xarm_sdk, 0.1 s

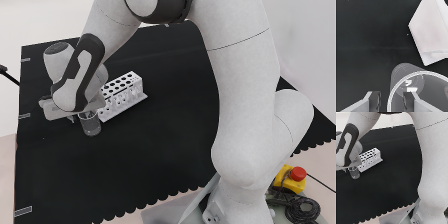R 462 363 84, 0 0 -100, 1 -100 0, 27. Camera -231 298 742, 66 -26 -71, -35 -94 2
arm.set_servo_cartesian([461.6, 363.0, 84.4, 179.7, 0.1, 0.8])
arm.set_gripper_position(297)

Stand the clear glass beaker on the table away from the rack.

arm.set_servo_cartesian([465.1, 364.6, 81.2, 179.7, 0.1, 0.7])
arm.set_gripper_position(331)
